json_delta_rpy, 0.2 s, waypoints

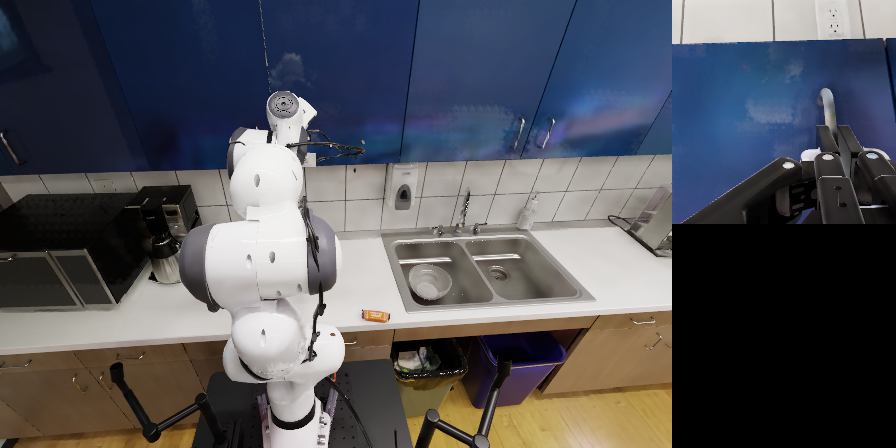R 599 -12 845, 81 2 -58, -2 100 2, 7. Camera -404 -76 1219, 82 -7 -57, -8 -100 0

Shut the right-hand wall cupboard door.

{"arm": {"position": {"x": 10.5, "y": -0.2, "z": 7.9}, "rotation": {"roll": -1.1, "pitch": -0.5, "yaw": -1.0}, "grip": 0.00}}
